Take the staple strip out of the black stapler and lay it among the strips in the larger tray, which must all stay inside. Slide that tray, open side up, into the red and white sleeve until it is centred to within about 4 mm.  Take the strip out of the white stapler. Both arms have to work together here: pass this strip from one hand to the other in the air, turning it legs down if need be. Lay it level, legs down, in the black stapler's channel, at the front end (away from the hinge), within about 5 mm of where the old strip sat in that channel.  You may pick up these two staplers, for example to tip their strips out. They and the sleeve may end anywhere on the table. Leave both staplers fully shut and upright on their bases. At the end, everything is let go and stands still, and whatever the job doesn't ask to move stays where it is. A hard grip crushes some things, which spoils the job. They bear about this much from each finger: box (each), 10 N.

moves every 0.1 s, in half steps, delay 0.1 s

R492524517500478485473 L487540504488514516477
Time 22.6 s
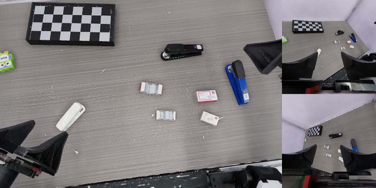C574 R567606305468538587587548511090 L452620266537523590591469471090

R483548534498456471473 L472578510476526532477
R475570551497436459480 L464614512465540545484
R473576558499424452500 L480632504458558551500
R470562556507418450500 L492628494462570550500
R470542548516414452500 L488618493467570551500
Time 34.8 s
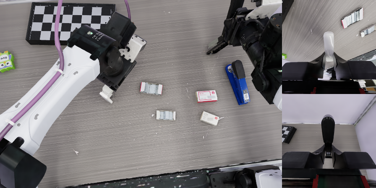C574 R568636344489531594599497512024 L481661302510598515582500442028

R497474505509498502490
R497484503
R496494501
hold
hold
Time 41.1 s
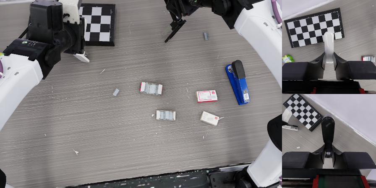C574 R524634355447562558572497569024 L455657338513570570598499482028

hold
hold
hold
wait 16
R502518499499500498490 L499516496
R503536497496500495490 L498534494
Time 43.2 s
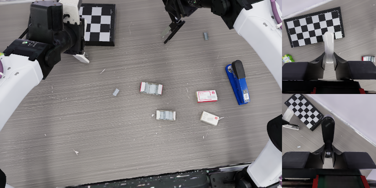C574 R523634355446562557572497570024 L454657337513571569598500482028

R513548488494500493490 L496544487
R523552479491500490490 L499538488
R536546467490500488490 L494546464
R547528460492500488490 L491556446
R558532446487500483490 L486564429488502503490
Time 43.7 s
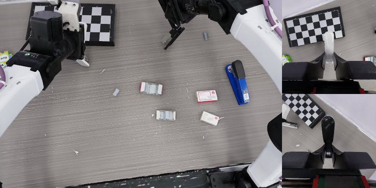C574 R524640352447565555571498570024 L454659335514566574598500482028

R564540438482500480490 L484574421485502504490
R566550438479502479490 L485580419482502503490
R567558435477502477490 L485584419482502503490
R567566435476502475490 L486566429488502503490
R564564438476500475490 L488524449
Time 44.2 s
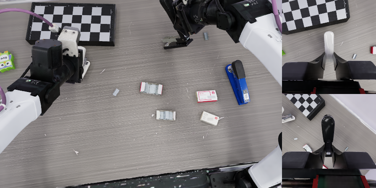C574 R531646345452572550571498571024 L451672318513573567598500482028

R550564450476500474490 L492506465508500500490
R540564464476500474490 L492510473506500500490
R528578475473500470490 L496526485492500502490
R524600481468500467490 L498538494480500504490
R521610486465502464490 L501536502482500503490
